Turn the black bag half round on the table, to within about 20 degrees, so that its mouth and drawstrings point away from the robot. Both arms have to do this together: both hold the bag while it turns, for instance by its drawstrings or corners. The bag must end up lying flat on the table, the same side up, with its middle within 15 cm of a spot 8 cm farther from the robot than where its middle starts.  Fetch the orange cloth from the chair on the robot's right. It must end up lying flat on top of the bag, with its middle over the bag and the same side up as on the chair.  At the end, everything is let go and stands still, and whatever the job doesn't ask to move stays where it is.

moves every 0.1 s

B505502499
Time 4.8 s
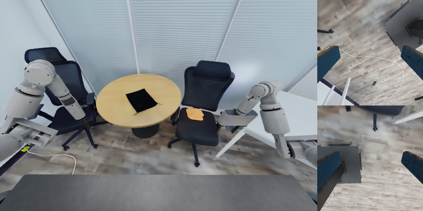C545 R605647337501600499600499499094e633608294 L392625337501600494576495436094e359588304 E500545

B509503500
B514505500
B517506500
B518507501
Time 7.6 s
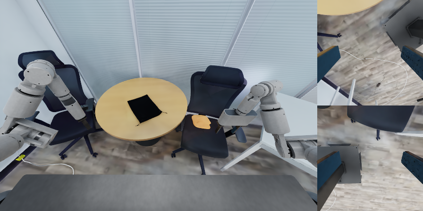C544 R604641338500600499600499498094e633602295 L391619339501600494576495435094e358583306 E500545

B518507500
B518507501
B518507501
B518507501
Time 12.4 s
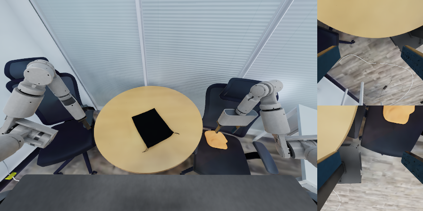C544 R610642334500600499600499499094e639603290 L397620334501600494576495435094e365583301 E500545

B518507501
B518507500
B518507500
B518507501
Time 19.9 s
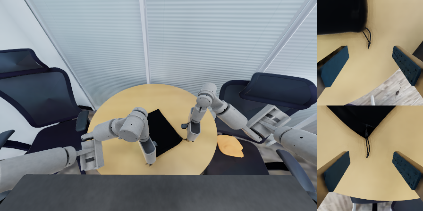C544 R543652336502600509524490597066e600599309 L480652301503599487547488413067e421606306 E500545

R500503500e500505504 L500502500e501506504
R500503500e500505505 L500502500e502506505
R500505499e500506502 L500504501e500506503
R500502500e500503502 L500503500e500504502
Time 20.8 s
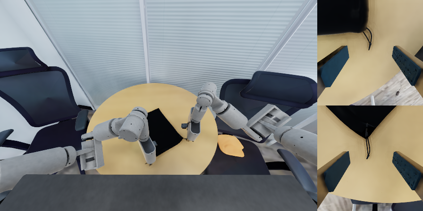C544 R552649339502600509523490597066e609596314 L489649304503599487548488413067e430604308 E500545

Re500502504 Le501503504
Re500502504 Le501503504
Re500502504 Le501503504
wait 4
R501505500500500500487 L501505499500500500487
R502511500500500500487 L502510499501500500487
R502516500500500500469 L502516499501500500468
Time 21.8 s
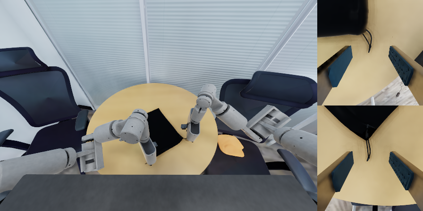C544 R551651339502600509523490597050e609597313 L489652304503599488548488413051e430606307 E500545

R503520500500500500473 L502520498500500499473
R502516499500500500483 L501516498500500499483
R501511499500500499495 L500510499500500500494
R500505500 L500505500
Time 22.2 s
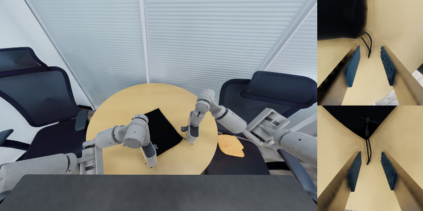C544 R552657339502600510523490597030e610600311 L490657304504599488547488413030e430611303 E500545

hold
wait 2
R500501500
R500502500 L500502500
R500503500500501501500 L500503500499500501500
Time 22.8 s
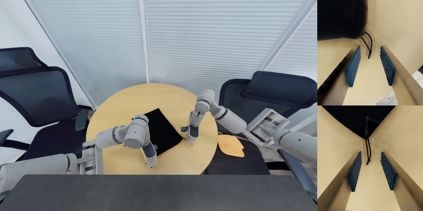C544 R552658339502600510523490597029e610600311 L490658304503599488547488413029e430611302 E500545

R500503500 L499503500
L500502500e504506493
R500502499 L500502500e504507492
R500502499 L500503499
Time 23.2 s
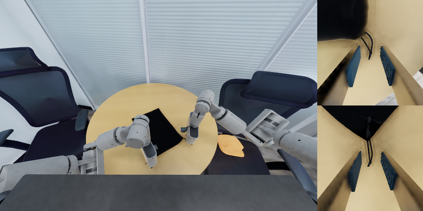C544 R552659339502600509523491597029e610601311 L490659304503599488547488413029e431613301 E500545

R500503500 L500503500
R500503500 L500503500
hold
R500502500 L500502500
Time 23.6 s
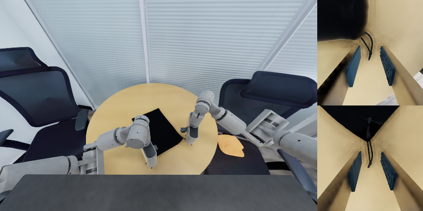C544 R552659339502600509523490597029e610601311 L490659303503599487547488413029e431613300 E500545

R500502500 L500502500
R500503500 L500503500e502505494
R500503500 L500503500e502506494
L499502500
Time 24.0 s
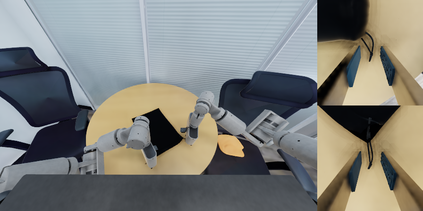C544 R552660339501600510523490597029e610602310 L490661303503599488547488413029e432614299 E500545

R500502500 L500502501
R500502500 L500503500
R500503500 L500503500
R500503500 L500503500
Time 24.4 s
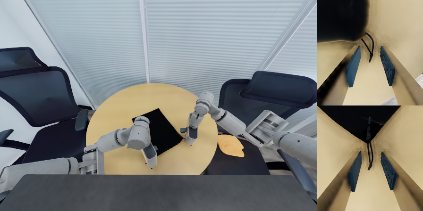C544 R551661339501600510523490597029e611602310 L490661304503599487547488413029e432615299 E500545

hold
R500502500 L500502500
R500503500 L500502500
R500503500 L500503500e502505494
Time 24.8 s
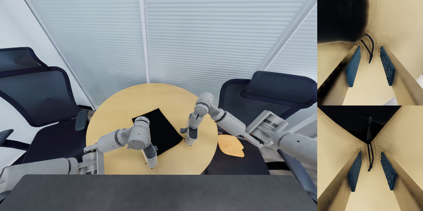C544 R551662339501600510523490597029e611602310 L490662304503599488547488413029e432615298 E500545

R500502500 L500503500e502506494
L500502500
L500500500
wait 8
R500503500
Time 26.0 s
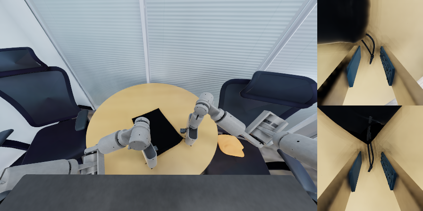C544 R551662339501600510523490597029e611602310 L490662304503599488547488413029e432616297 E500545

R500504500
hold
L500501500
R500500501500500500471 L500501500500500500471
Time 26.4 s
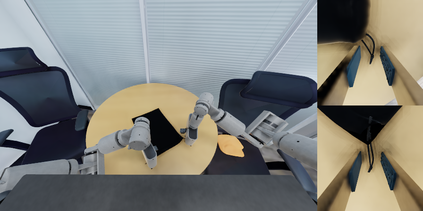C544 R551662339501600510523490597024e611603310 L490662304503599488547488413024e432616297 E500545

R500500501500500500471 L500500500500500500471
R503501500500500499481 L500500500500500500482
R501499499500500500494 L500500500500500500489
L500500500500500500491
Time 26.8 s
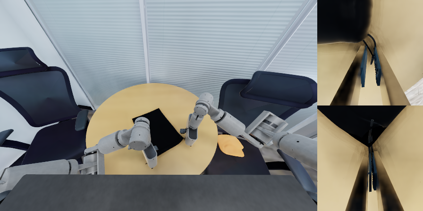C544 R551662339501600509523491597001e610602310 L490662304503599488548488413010e432616297 E500545

L500501500500500500492
L500501500500500500492
hold
hold
hold
L500502500
L500502500
L500500500
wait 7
R498498503500498500500 L501498499500498500492
R496495505500496500500 L501496497500496500492
R492496511500492500500 L503497495500492500492
R489499516500489500500 L504499494500490500492
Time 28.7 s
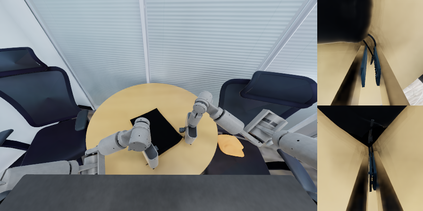C544 R549662342501600509515491598000e608601311 L491662303504599488555488417009e434617295 E500545

R483500522500486500500 L505500493500486500492
R478500527500483500500 L506500493500482500492
R472499531500481500500 L507501495500481500492
R469499532500480500500 L507501497500480500492
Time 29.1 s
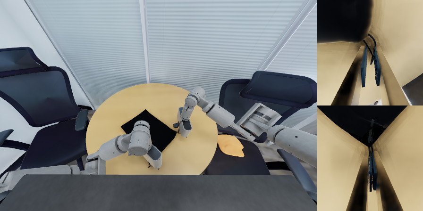C544 R540662354498600508489492599000e599594315 L493662300507599490575488435009e436620291 E500545

R466499530500481500500 L505500500500481500492e501502497
R465499529500482500500 L505500502500482500492e499501500
R468499525501485501500 L504500504500485500492
R470499521501486501500 L503500505500486500493
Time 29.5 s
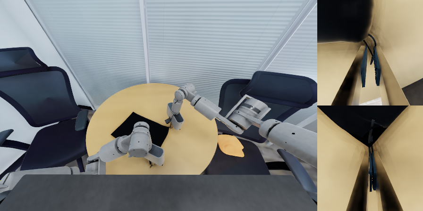C544 R526662365496600507464492593000e582585316 L494662302508599492589489456009e436620290 E500545

R476499517500489500500 L502501504500489500493
R479499513500492500500 L501501504500492500493
R485500509501494500500 L501501503500495500493e495498506
R489500505501496500500 L501501502500496500493e494498507
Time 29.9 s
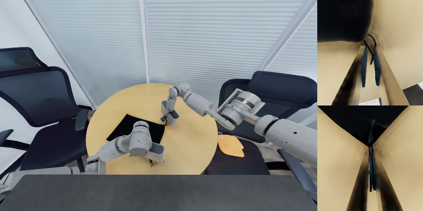C544 R519662369495600507453491588000e570576315 L495662303510599493594489467009e436620290 E500545

R494500503
R498500501
hold
hold
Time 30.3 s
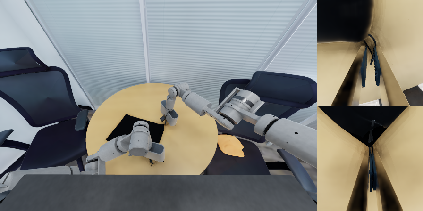C544 R518662370495600508452491587000e568574314 L495662303509599493594489468009e435620291 E500545

R499500500500501500530 L500500500500500499523
R499500500500501500530 L500500500500500499523
R500500500500499500521 L500500500500500500515
R500500500500499500508
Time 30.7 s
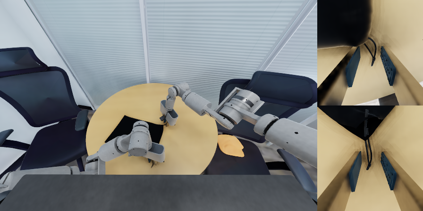C544 R518662371495600508453490587029e568574314 L495662303510599493594488467031e435620291 E500545

hold
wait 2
R503494500 L497494500
R506487500 L494488501
R513479494500502500500 L488479507
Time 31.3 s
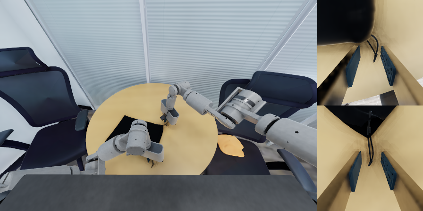C544 R519658370495600508453491588029e572575316 L493659303510599493594488467031e434619292 E500545

R518473488499503500500 L483472512
R527473475498515502500 L477471525502504497500e475481532
R531474465498527503500 L473472537504508495500e459477540
R532483461497531503509 L470477547506510494510
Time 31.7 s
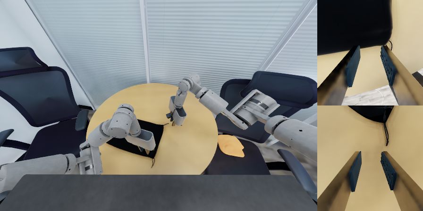C544 R530646359494600508481491598032e589583319 L483647315515599495590485459033e425612303 E500545

R527488462497534503509 L472482549507512492510
R519492461497535503508 L484488554508513492511
R512493461497534503505 L496491558508513492506e468479519
R502496462497534503507 L514494555509513491506e482480516
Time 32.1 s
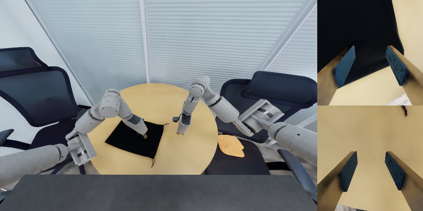C544 R537642342493600507534496594044e598592316 L480642338527596503577480439047e412605311 E500545

R494498463497534503500 L526498552510514491500
R486499465496534504500 L538502545511514492500
R481501467496534504500 L543503540511513493500
R476502470496534503500 L546505536510512493500
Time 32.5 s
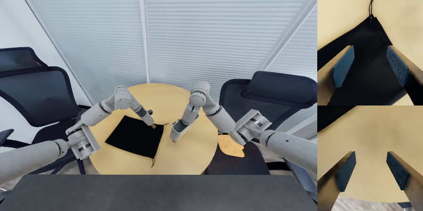C544 R531642328491599505578503563047e590601310 L495643357539591510559483421049e414599314 E500545

R473503472496534503500 L547506535509511494500
R470504473496534503500 L543507529508509495500
R468505473496534503500e472506487 L539506525507506496500
R464505473496533503500e473502487 L531508519504504498500
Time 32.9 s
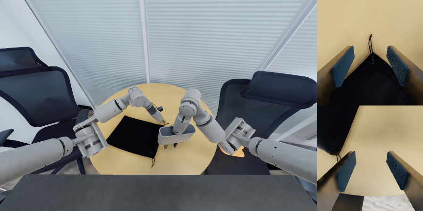C544 R518643316489599504599510513047e577606303 L512647369546587514549489413049e424594315 E500545

R463506473496533502500 L527507514502502499500e520481504
R462507473496529502500 L519506507e513485503
R462507474496525502500 L513505503
R468508480498517502500e481497490 L507503501
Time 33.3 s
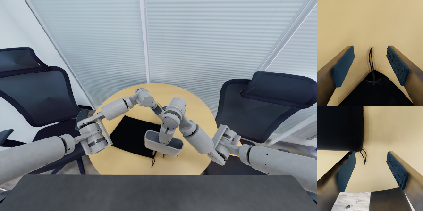C544 R504645307489599503596512474047e565608295 L519649372547587515548490413049e430589316 E500545

R473508485499509501500e489493498 L502500500
R482507493
R486506496
R494504499
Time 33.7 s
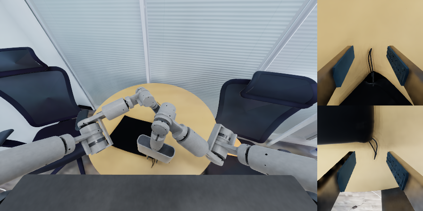C544 R495649302488599503593512466047e561606294 L520649372547587515548490413049e431589316 E500545

hold
hold
hold
R500505499 L500505499
R501509498 L500509498
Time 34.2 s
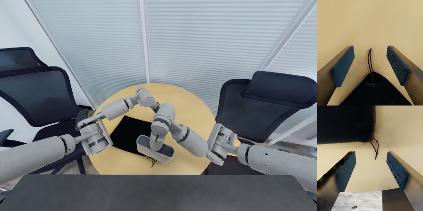C544 R495650302488599503593512467047e562606294 L520650372547587515548489413049e431590316 E500545

R502516497500498500484 L499516497500499500482
R502522496500498500484e511506502 L498522496500499500482
R502521497500499499489e510504503 L498522497500499500487
R502518498500499499494 L499518498500500500494
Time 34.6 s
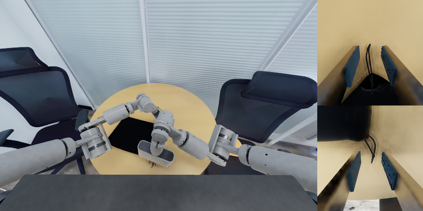C544 R495658301488599503594512469030e565609294 L520658370547587516548490413031e430594314 E500545

R500512499 L499512499
R500508501 L500509499
R500504500 L500504500
Re503498504
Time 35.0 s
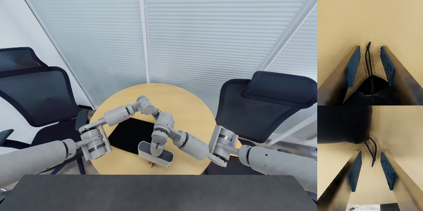C544 R495660301488599503594512469029e565610293 L520660370547587516548489413030e430596313 E500545

Re503498504
hold
hold
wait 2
L501501500
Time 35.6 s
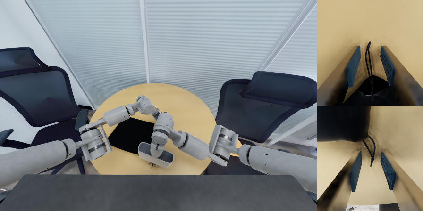C544 R495661300489599503594512469029e566609294 L520661370547587516548489413030e430596313 E500545

hold
hold
hold
R500504500 L501503501
R500504500 L502503500
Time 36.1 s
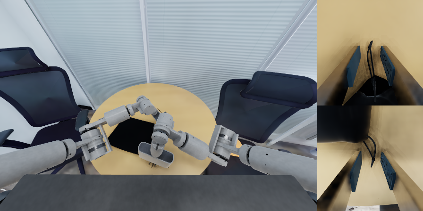C544 R495661300488599503594512469029e566609294 L519661371547587516548490413030e430595313 E500545

R500503500 L501502500
R499502500 L501502500
R499502500
hold
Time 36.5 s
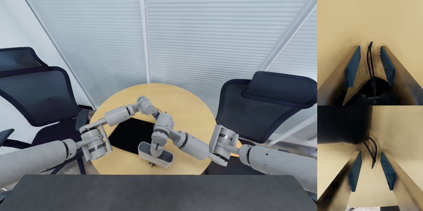C544 R495662301488599503594512469029e566609294 L520661371547587516548490413029e431595313 E500545

R500501501500500500471 L500501500500500500471
R500501501500500500471 L500501500500500500471
R500500500500500500482 L500501500500499500481
R500500500500500500491 L500500500500500500495
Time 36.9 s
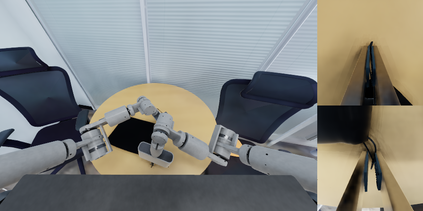C544 R495662301488599503594512469008e566609294 L520662371547587516548490413002e431596313 E500545

R500500500500500500493
R500500500500500500493
R500500500500500500493
hold
R500501500
R500502500
R500502500 L500501500
R500500500 L500500500
R500500500
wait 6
R505499501500498500493 L500500503500498500500
R510499502500496500493 L499499506500496500500
R518498505500492500493 L497498510500492500500
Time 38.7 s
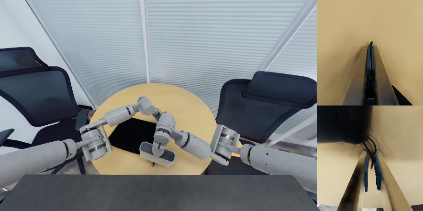C544 R498662302488599503596513474008e570610295 L520662372546587518552490415001e431595313 E500545

R523497506500489500493 L497497513500489500500
R531499510500486500493 L494498517500485500500
R537500513500483500493 L491499519500483500500
R540501517500481499493e541493520 L487500520500481500500
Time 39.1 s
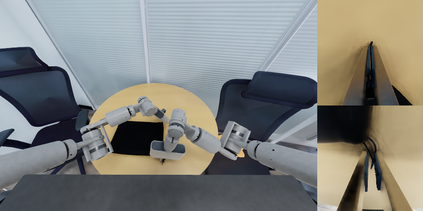C544 R511662306488599500599512498008e582610301 L516661380541587528570490430001e432596312 E500545

R540501520500480499493e541491519 L485500519500479500500
R537500523500480500493 L481500517501479500500
R534500524500480500493 L479500515501479501500
R531500526500479500493 L477501511500479501500
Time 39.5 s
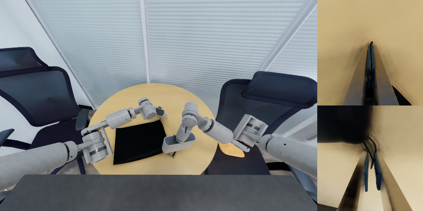C544 R526662315489599496595512530007e597606307 L508661387529587540589490456001e432598311 E500545

R529501527500480500493 L476500509500479500500
R524500527500480499493 L474501505500479500500
R521500528500480499493 L472501502500479500500
R517500528501480499493 L471500498500479500500
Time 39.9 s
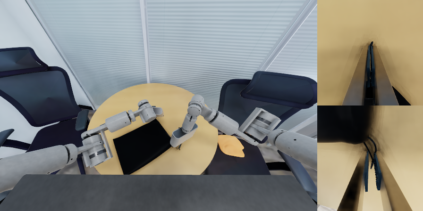C544 R536662326491599493581512558007e605600312 L496661389515587547599490487001e431602309 E500545

R515500529501480499494 L470500495500479500500
R511500528501480499494 L469501492500479500500
R508500528501480499494 L469501488500479500500
R504500527501479499494 L469501483500479500500
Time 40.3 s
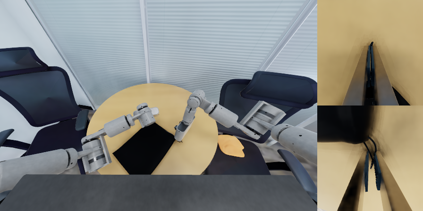C544 R540662338494599492558510581007e604593315 L482660385499586550598490519000e430607306 E500545

R501500527502480499494 L469501481500479501500
R497500525502480499494 L470502477500480501500
R494500524501480499494 L472501474500480500500
R491500523501480500494 L473501470500479500500
